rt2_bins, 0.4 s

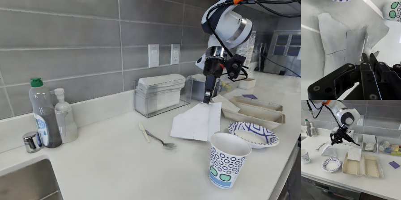R 524 -29 124, -28 58 -77, -34 69 64, 8. Camera 232 488 340, 72 -59 -36, -63 -78 1

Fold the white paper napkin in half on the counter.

0 138 109 102 78 103 131 255
